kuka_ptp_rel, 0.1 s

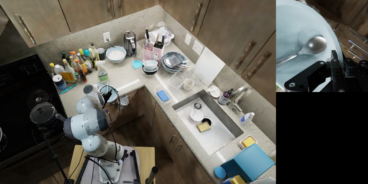R joints -13 -9 26 -154 -14 160 -34, 462 92 285, 28 -10 -95, -84 45 -30, 7. Camera -315 -212 1604, 55 0 -83, 1 -100 1

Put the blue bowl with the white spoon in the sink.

PTP_REL {A1 -0.58, A2 -0.56, A3 -1.13, A4 -0.55, A5 0.64, A6 -0.21, A7 -0.72}
GRIP(0.0)
